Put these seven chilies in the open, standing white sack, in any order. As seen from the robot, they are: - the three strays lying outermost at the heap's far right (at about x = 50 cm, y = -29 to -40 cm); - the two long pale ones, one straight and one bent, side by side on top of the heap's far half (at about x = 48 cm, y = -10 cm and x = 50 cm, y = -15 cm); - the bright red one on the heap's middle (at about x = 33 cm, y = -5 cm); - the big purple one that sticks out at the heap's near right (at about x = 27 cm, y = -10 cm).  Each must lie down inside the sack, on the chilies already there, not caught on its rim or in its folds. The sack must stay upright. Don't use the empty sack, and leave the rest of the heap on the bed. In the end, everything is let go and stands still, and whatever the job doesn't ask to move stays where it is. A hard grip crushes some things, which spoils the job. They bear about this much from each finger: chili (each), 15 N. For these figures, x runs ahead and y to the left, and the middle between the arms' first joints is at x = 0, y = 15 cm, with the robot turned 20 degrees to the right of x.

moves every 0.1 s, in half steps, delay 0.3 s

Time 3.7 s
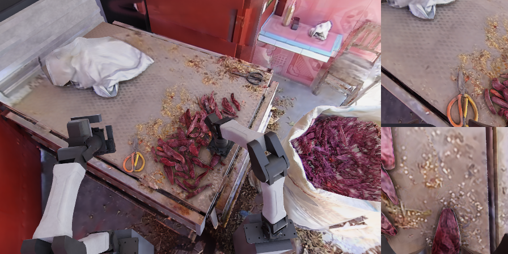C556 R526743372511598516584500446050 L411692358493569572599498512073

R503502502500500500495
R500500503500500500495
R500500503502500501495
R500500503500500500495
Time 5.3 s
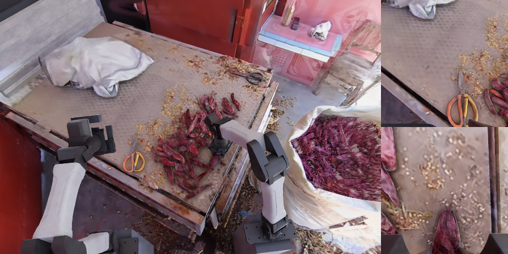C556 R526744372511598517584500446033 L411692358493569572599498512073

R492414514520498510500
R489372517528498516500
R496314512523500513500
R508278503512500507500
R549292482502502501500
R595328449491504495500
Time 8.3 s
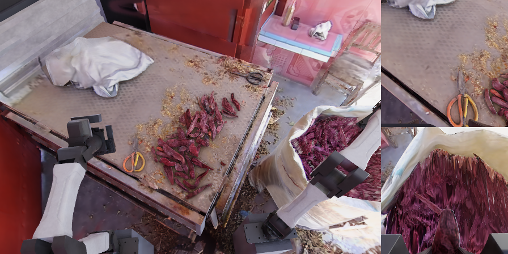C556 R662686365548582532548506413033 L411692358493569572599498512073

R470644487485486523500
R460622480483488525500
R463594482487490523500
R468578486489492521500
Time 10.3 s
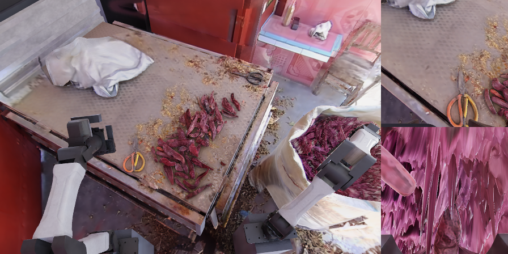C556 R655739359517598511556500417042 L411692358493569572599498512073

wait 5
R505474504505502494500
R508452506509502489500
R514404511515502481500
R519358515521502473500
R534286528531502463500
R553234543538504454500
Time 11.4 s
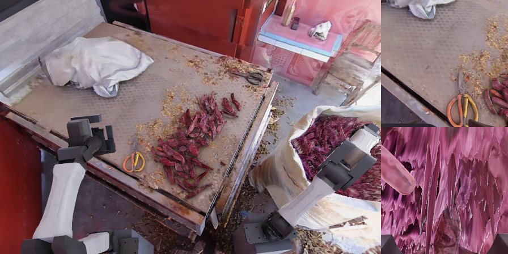C556 R655737359517598512556500417042 L411692358493569572599498512073

R530244530532504462500
R486286502521502476500
R419358481504496498500
R379408480494490511500
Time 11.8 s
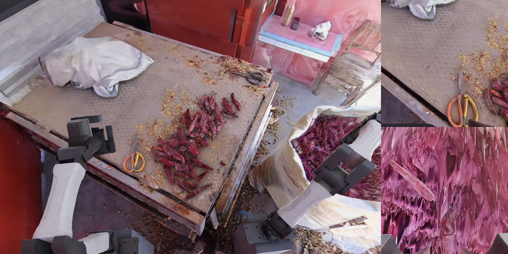C556 R662708364534590526556502417042 L411692358493569572599498512073

R346432500493480512500
R326430523497472508500
R316436530499468504500
R316448530502466504500
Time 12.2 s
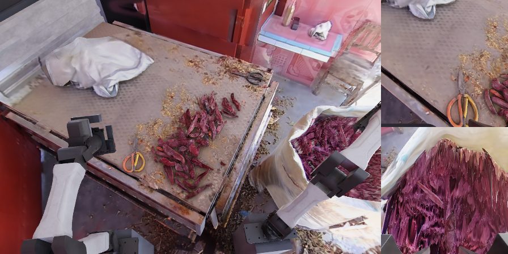C556 R655684364540586533559504420042 L411692358493569572599498512073

R321470519499464504500
R323492510495464506500
R327508505492462507500
R328512504494462505500
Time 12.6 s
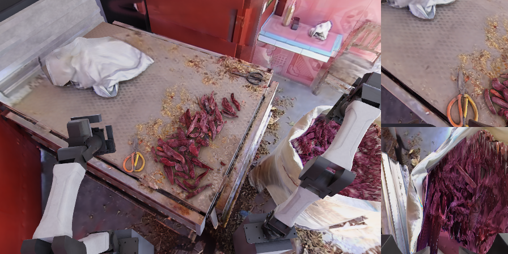C556 R627676371529587541576505435042 L411692358493569572599498512073

R331516503495460504500
R334518506495460504500
R338522514496460502500
R342526522496460502500
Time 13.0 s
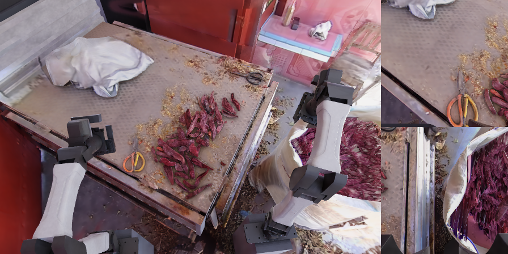C556 R597678373515589542590506457042 L411692358493569572599498512073

R343536530496464499500
R344546542494466498500
R344566549492468497500
R346570553492470497500
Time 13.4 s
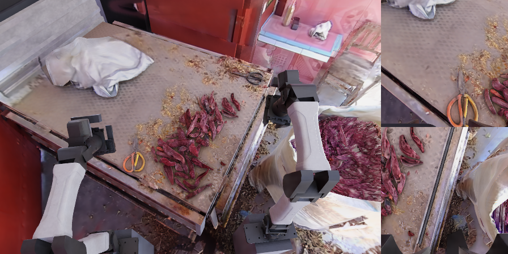C556 R569681374501592540599506484042 L411692358493569572599498512073

R345566544498474496500
R342562538501474496500
R340568521502474497500
R339576512502474497500
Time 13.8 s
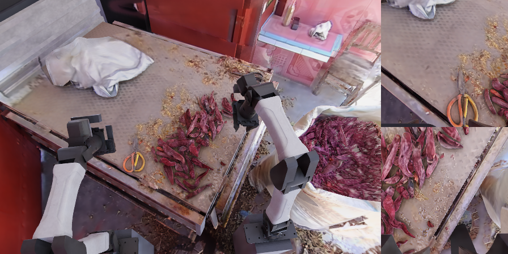C556 R544693376493596528600505507042 L411692358493569572599498512073

R353580513506480499500
R365580522512484501500
R392582523512490501500
R411586520508494499500
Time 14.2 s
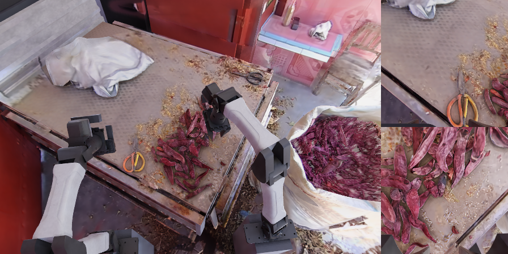C556 R519705375491597521596503527042 L411692358493569572599498512073

R442580513504498495500
R465578503499500492500
R482554504500502493500
R488534506502504494500
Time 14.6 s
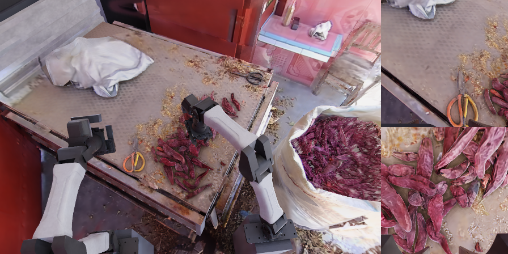C556 R504718374490598518593503536042 L411692358493569572599498512073

R488522509505504496500
R487518510507504498500
R487518510507504498500
R488518509505504496500
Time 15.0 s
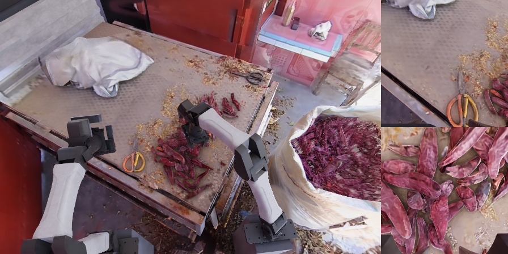C556 R502724373492598515593502538042 L411692358493569572599498512073

R490518507
R493516502
R496506505
R498496503
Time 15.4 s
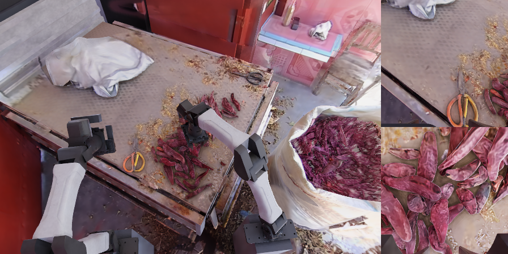C556 R501725374492598517593501537042 L411692358493569572599498512073

R500494503
R499494502
R499494502
R500494500
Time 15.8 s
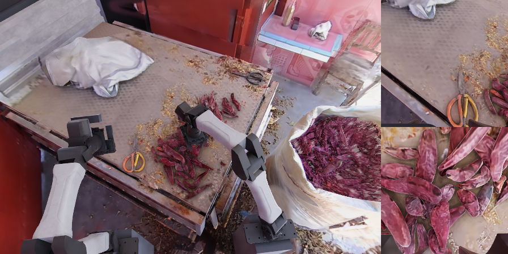C556 R501727374494598518593499536042 L411692358493569572599498512073

R500494500
R500494500
R500494500
R500494500
R490514510502496504500
R483532519502492504500
R480550520502490504500
R482566517500490503500
R487570510499490502500
R496570502497492500500
R498554499496492499500
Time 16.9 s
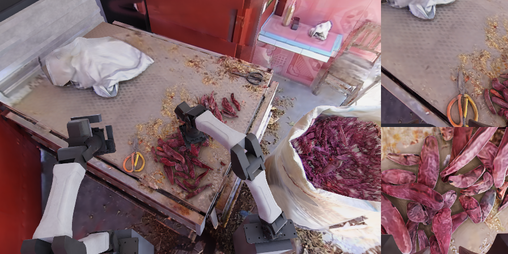C556 R499729377492598520593500537042 L411692358493569572599498512073

R498540499496494499500
R498528499497494500500
R500522497497494500500
R502522494496494499495
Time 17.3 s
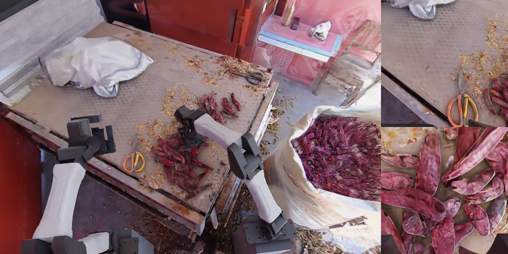C556 R498736378492597521593500538042 L411692358493569572599498512073

R503522492494494498495
R505520491494496498495
R503516492496496499495
R502510494496498499495
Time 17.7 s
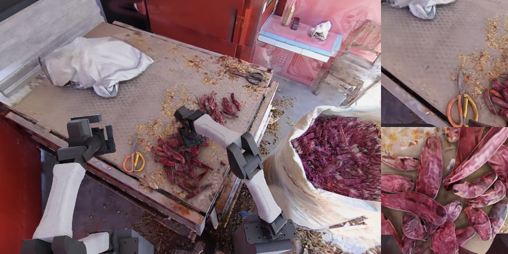C556 R497737379491597522592500538041 L411692358493569572599498512073

R500504497497498500495
R498500499499500502495
R497498500500500500495
R499496502500500500495
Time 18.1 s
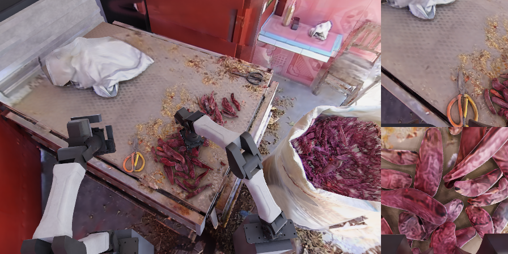C556 R498739378492598519592500540030 L411692358493569572599498512073

R499496502500502500495
R499496502500502500495
R499496502500502500508
R499496502
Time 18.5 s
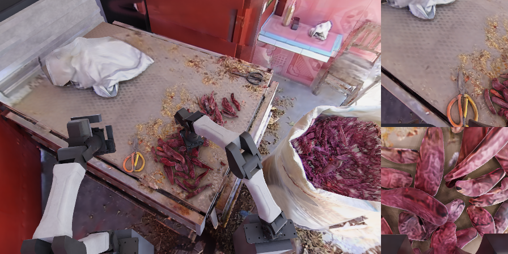C556 R498739377491598519591500541027 L411692358493569572599498512073

R499496502
hold
hold
hold
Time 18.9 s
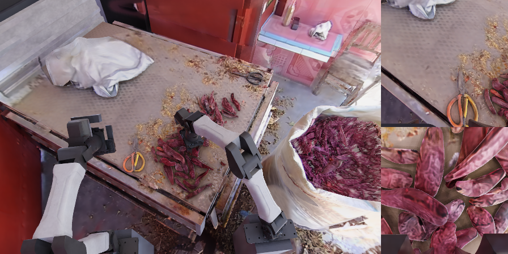C556 R498739377491598519591500541027 L411692358493569572599498512073

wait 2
R499474502505500504500
R496450505510500507500
R494408508516500512500
R494366508519500517500
R509314502517502513500
R525278494511504509500
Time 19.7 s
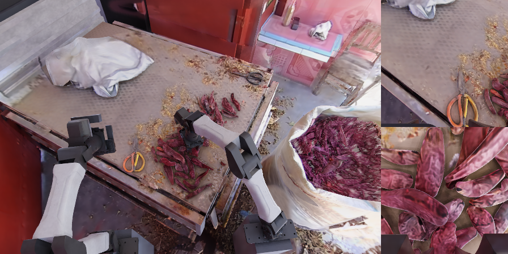C556 R498739378491598519591500541027 L411692358493569572599498512073

R574292486505512504500
R624334474497518498500
R674386467490528493500
R688404478495534496500
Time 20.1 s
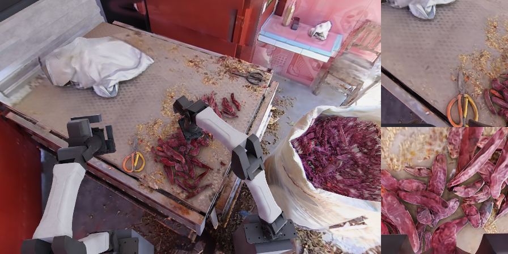C556 R496716380485595526591503541027 L411692358493569572599498512073

R684404475504534501500
R672402466512532504500
R664410457516532505500
R663420452516532505500
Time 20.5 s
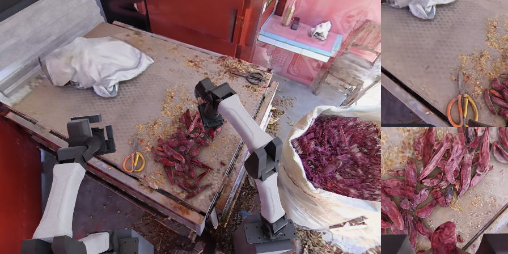C556 R520698380490596527597503524027 L411692358493569572599498512073

R666436451516536502500
R668446455517538501500
R668452462518540499500
R668450472521540496500
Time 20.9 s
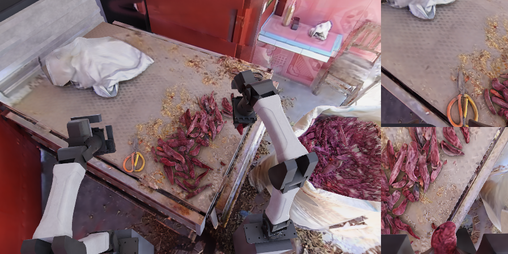C556 R547685376495593535600505502027 L411692358493569572599498512073

R667452482520540493500
R667458490519538492500
R668462495516536489500
R668464498514534488500
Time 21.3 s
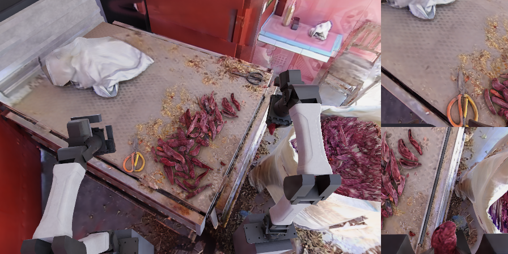C556 R576677371506590542596506474027 L411692358493569572599498512073

R669480494509532489500
R667496482503530490500
R667500467503530490500
R667496460504530488500
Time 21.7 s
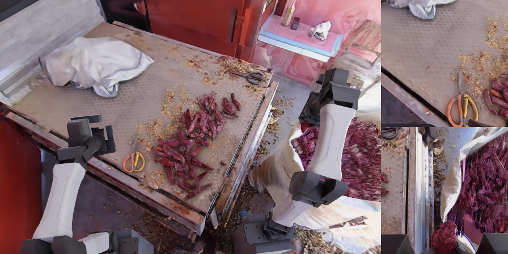C556 R605672370521587545586505449027 L411692358493569572599498512073

R669500454507528485500
R674506455508528483500
R678522455508526483500
R683530462509524479500
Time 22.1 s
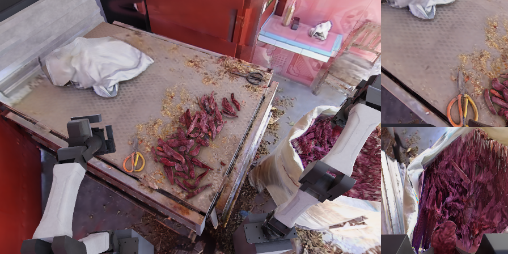C556 R633674363533587538572503431027 L411692358493569572599498512073

R675556473507520480500
R665574483506516482500
R635608495504510488500
R612642503500508497500
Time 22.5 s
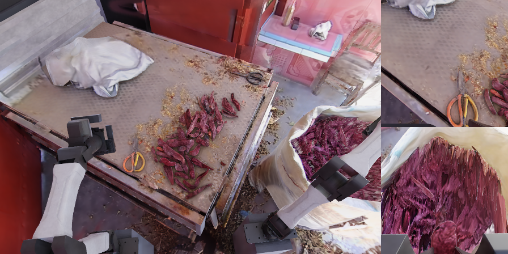C556 R661680353542585530557501418027 L411692358493569572599498512073

R568670497493504510500
R542680492489504517500
R510662480489502521500
R494640472489502521500
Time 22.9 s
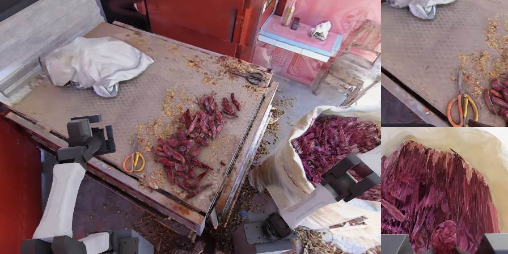C556 R679699350544586525548500412027 L411692358493569572599498512073

R488610473490502520500
R486594479491500518500
R485578483491500518500
R478572483491500518500
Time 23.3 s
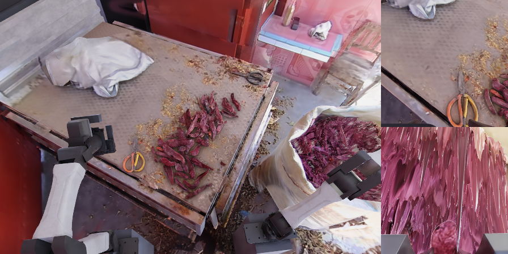C556 R678726346530594516546500411027 L411692358493569572599498512073

R483548487493498512500
R485528486497498508500
R489514489498498503514
R490510490498498503513
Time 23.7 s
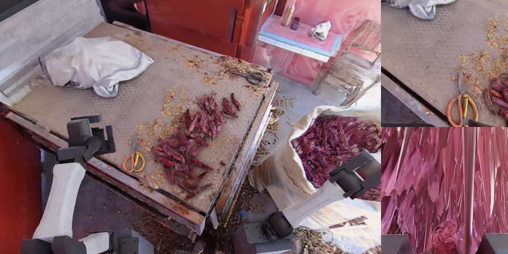C556 R676737344521597511546500411027 L411692358493569572599498512073

R492508491498498503507
R493506492
R493508492
R493506492
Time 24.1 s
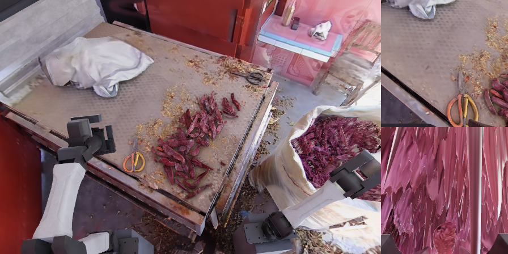C556 R676739344520598510546500411041 L411692358493569572599498512073

R498502493
R502498497
R504494501
R503494502
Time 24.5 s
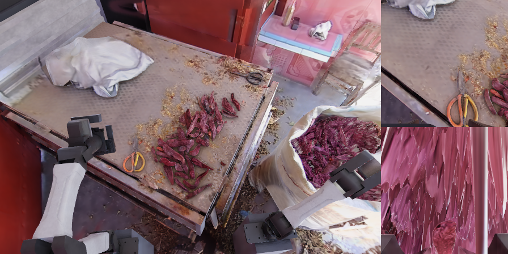C556 R674740343518598509546500411040 L411692358493569572599498512073

R503494502
R503494502
R503494502
R503494502
R503494502
R503494502
R503494502
R503494502
R503494502
R503494502
R506472505505502494500
R511448506507502488500
R513398513514500478500
R515354517519498472500
R514296528527494465500
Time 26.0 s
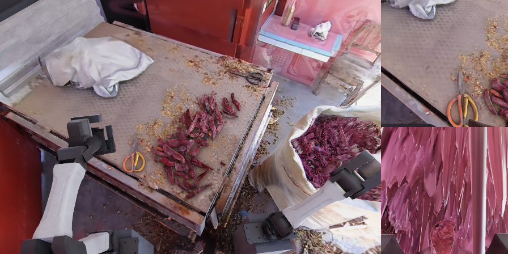C556 R674740342518598509546500411040 L411692358493569572599498512073

R511262539532490464500
R480272535531486473516
R442302523525482487516
R396358526514476501507
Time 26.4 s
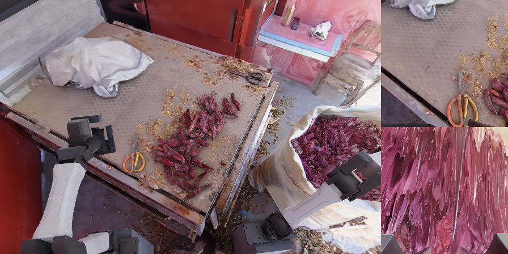C556 R678719345532593519547502412040 L411692358493569572599498512073

R371396542508468509500
R358434583505456509500
R359450608504450505500
R364470625503448500500
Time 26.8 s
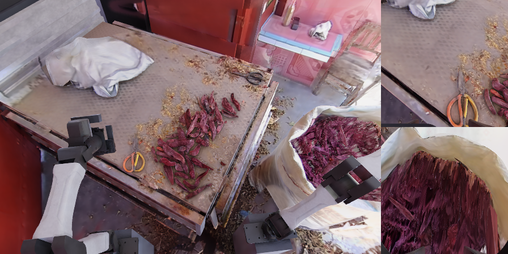C556 R675685350545582536554507416056 L411692358493569572599498512073

R370480630504448495500
R371492625502452494500
R373492622503454492500
R371492618506454489500
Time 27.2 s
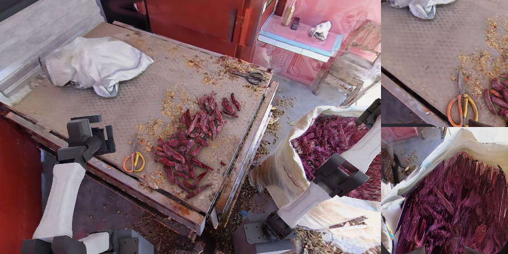C556 R655677369534581549574509433056 L411692358493569572599498512073

R374490618510456487500
R373494616511456486500
R371498615511458486500
R371508615513458487500
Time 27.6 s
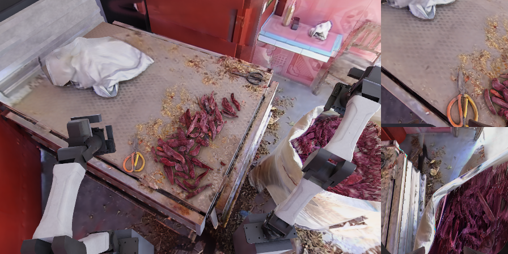C556 R634676386522580556588509454056 L411692358493569572599498512073

R373520616513458487500
R376540619511460489500
R374556620510460487500
R374572620509460489500
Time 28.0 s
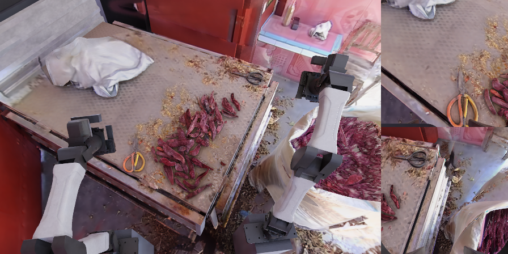C556 R607674405507574567598506483056 L411692358493569572599498512073

R374582620509460489500
R381596615507460490500
R383604612509460492500
R384614602508460493500
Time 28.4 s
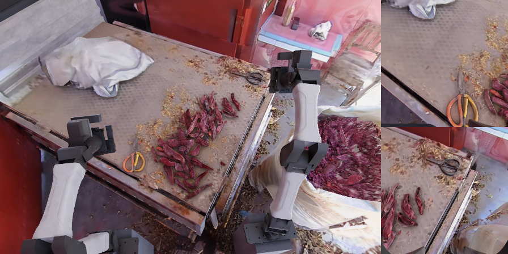C556 R584680420494571570600502507056 L411692358493569572599498512073

R381622593506460495500
R388622580505464496500
R398620570507468498500
R417618555504474498500
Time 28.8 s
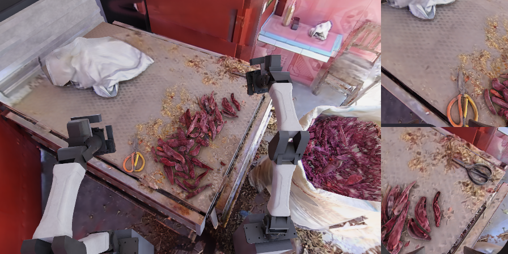C556 R566697434482571568596498527056 L411692358493569572599498512073

R433620544500480497500
R451616528494486498500
R462616514488490499500
R474582508490494500500
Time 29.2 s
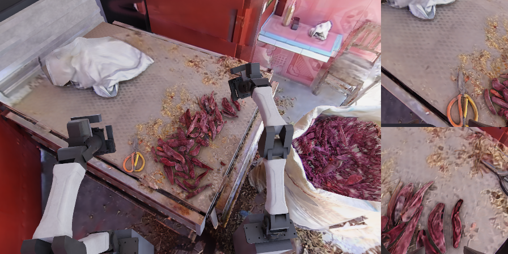C556 R551714443473571565591497542056 L411692358493569572599498512073

R481548508496496499500
R484528508
R484520508
R485522506
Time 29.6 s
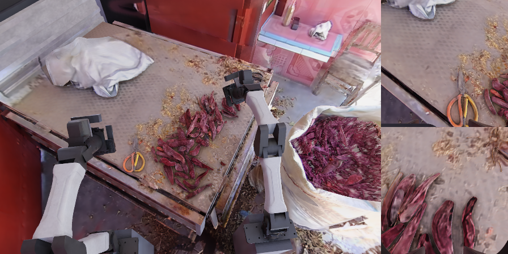C556 R548727444471575560589498545056 L411692358493569572599498512073

R485522506
R488522506
R490522503
R497516500
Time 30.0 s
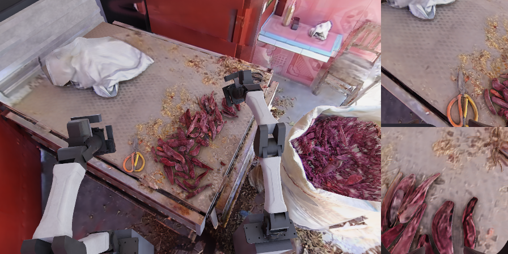C556 R547727444471574560589498545056 L411692358493569572599498512073

R502506501
hold
R503494502
R503496500
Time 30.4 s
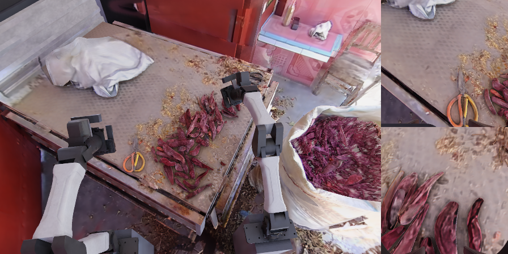C556 R545730445470575559588498547056 L411692358493569572599498512073

hold
hold
hold
hold
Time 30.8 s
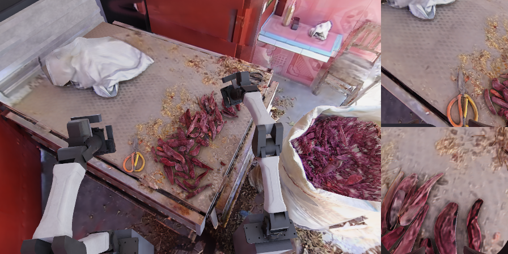C556 R545730445470574560588498547056 L411692358493569572599498512073

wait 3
R496510512503500502500
R490520525508502506500
R484536541512502507500
R478554549513504510500
R482572537505504509500
R483574522500504507500
R486558512498504506500
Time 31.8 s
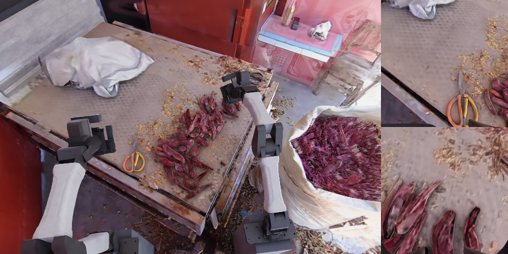C556 R545729449469570565588496546056 L411692358493569572599498512073

R487544507
R488532503
R488530499
R490526497495502504500
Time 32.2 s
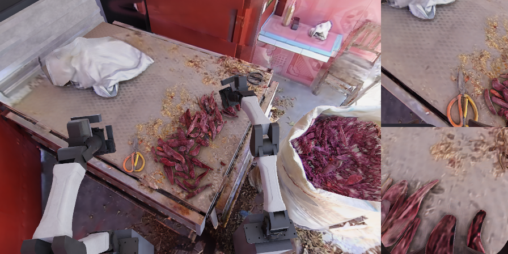C556 R544738453469568566589496546056 L411692358493569572599498512073

R490524497495502504500
R490522497495502504495
R490520497495502504495
R490516497496502502495
